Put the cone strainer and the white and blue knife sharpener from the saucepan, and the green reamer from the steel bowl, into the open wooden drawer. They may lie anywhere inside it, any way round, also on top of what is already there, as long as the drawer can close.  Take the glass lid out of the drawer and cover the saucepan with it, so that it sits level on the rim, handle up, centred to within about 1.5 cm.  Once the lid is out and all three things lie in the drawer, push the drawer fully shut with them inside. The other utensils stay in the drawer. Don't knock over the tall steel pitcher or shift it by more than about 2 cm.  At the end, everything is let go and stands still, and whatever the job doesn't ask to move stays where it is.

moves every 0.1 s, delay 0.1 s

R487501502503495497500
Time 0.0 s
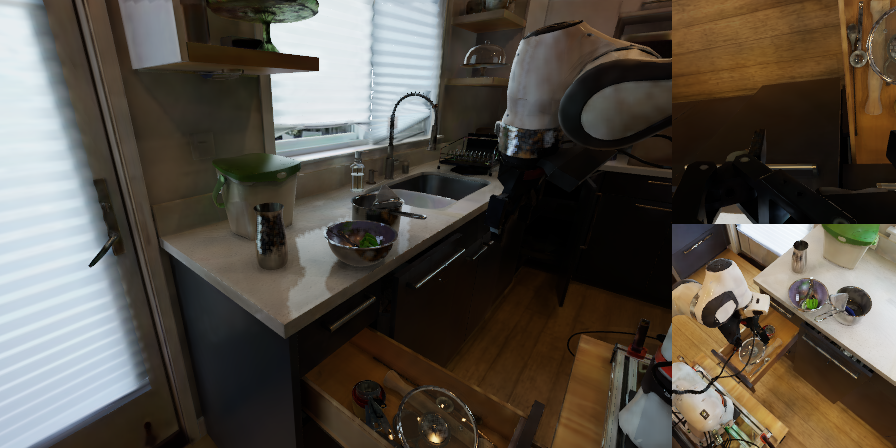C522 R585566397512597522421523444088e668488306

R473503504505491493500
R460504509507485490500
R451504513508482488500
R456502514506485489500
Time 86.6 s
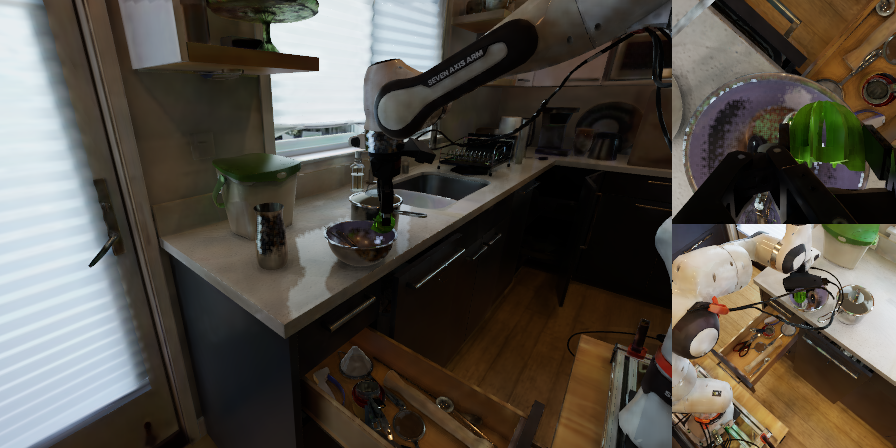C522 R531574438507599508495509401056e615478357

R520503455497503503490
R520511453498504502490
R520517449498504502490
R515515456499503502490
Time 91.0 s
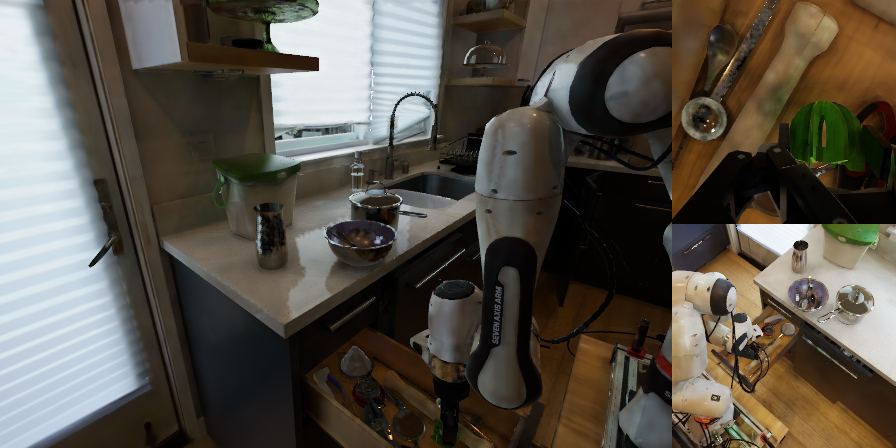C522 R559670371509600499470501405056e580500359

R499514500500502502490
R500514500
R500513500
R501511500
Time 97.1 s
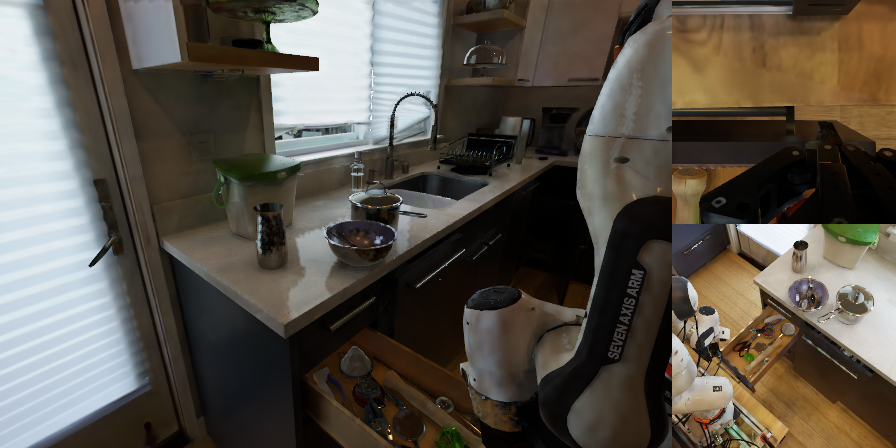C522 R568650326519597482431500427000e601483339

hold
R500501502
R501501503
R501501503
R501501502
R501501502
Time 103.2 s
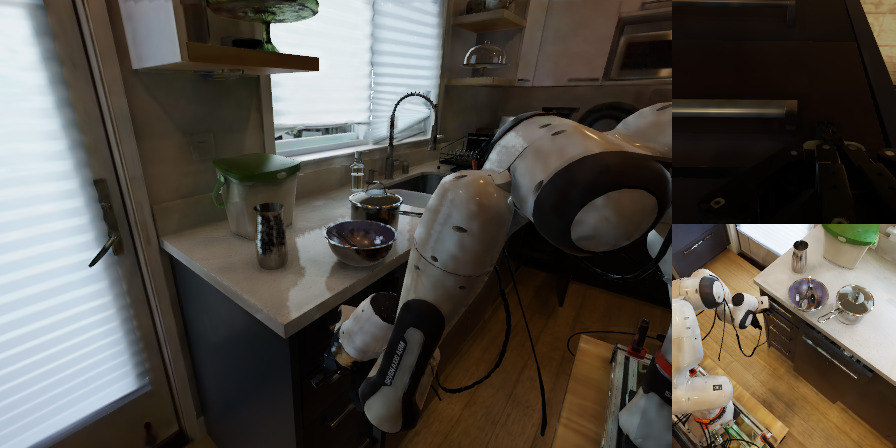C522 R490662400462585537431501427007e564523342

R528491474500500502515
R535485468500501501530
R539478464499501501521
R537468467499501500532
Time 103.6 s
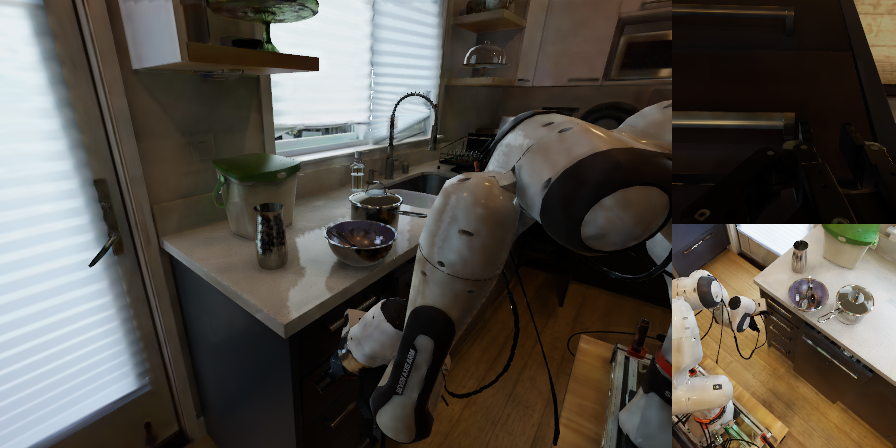C522 R492662397461584538432501427027e564522341

R536462471499502500527
R534456476499502500534
R532453480499501500525
R531455484499501499529
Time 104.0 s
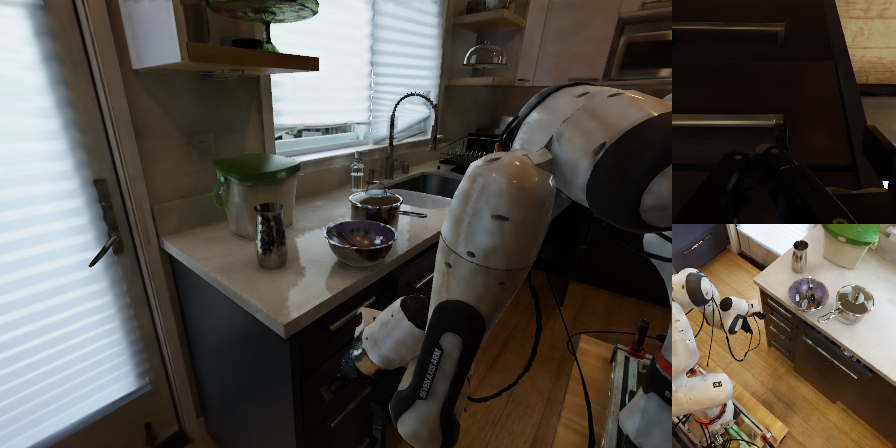C522 R499653388460584538432500427063e569513335

R531458486500500499520e534458484
R527470490500500498511
R524482491
R520492492
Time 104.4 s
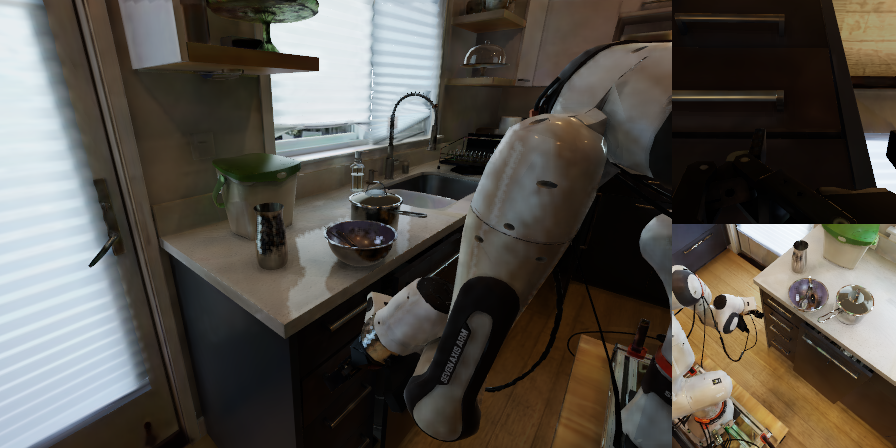C522 R502643385459583538432500427088e575505331

R517497495
R515498497
R513498497
R511497497
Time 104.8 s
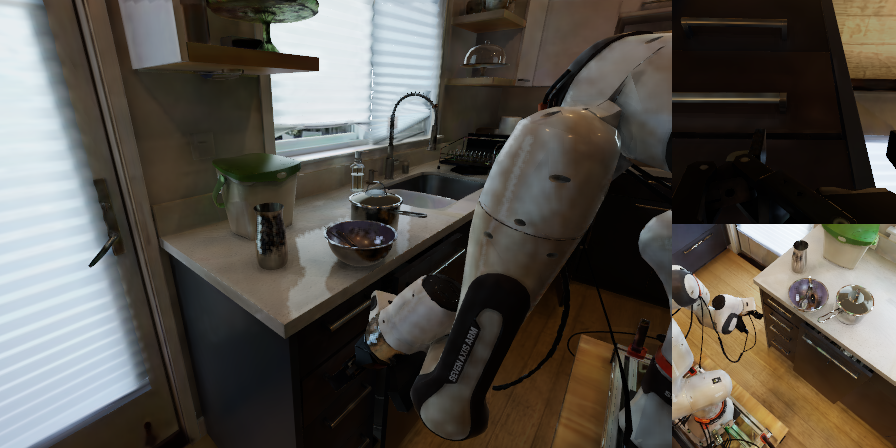C522 R504642385460583538432500427088e577503330

R507497496
R504497497
R501498499
hold
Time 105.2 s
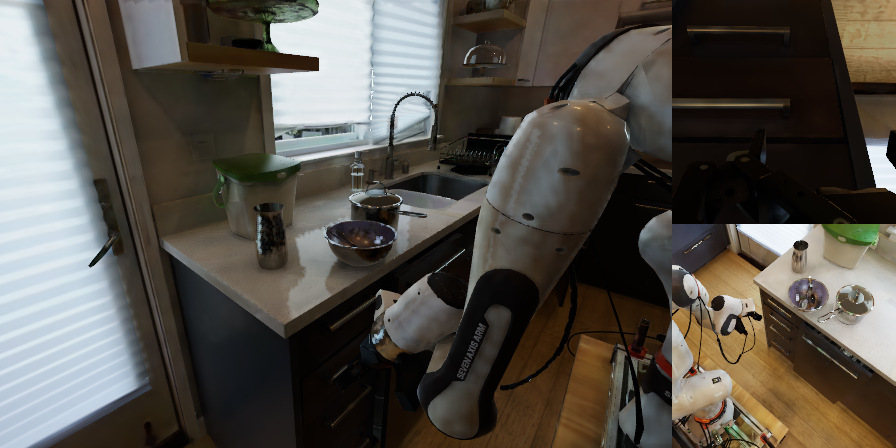C522 R507641383460584537431500427088e578501330

hold
R499501502
R499501501
R499501501
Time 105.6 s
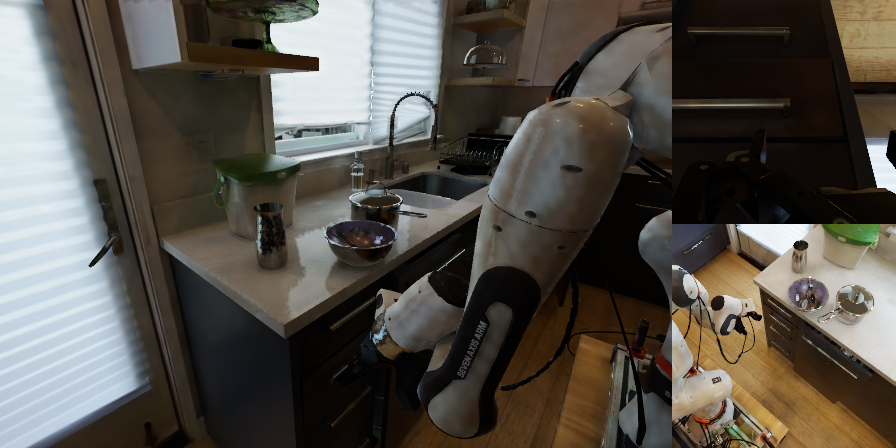C522 R507641383461584537431500428088e579501330

R499501501
R499501501
R499501501
R499501501
R499501501
R499501501
R499501501
R499501501
R499501501
R499501501
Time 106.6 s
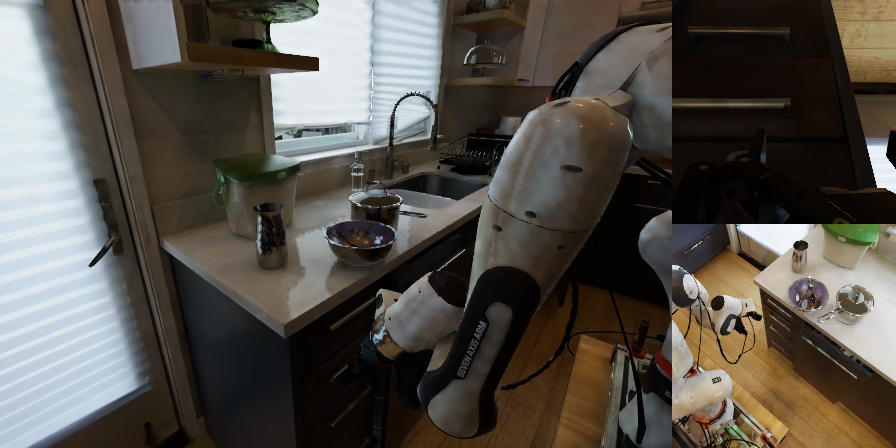C522 R507641383461584537431500427088e579501330

R499501501
R498501501
R498501501
R498501501
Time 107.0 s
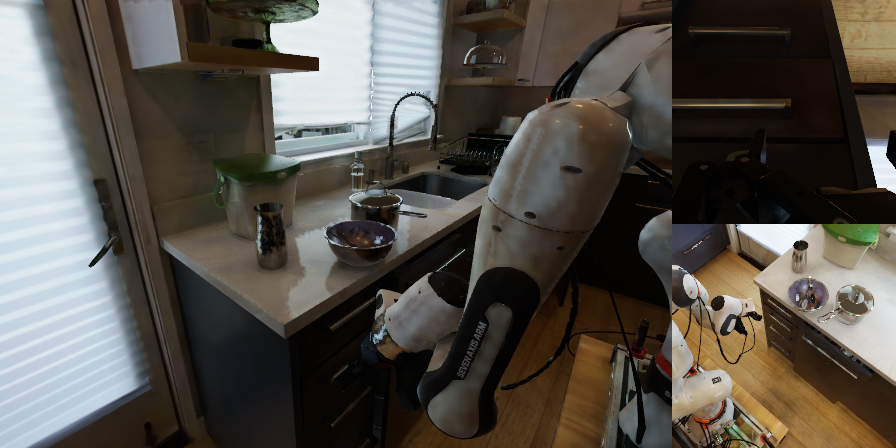C522 R507641384461584537431500427088e578501330

done
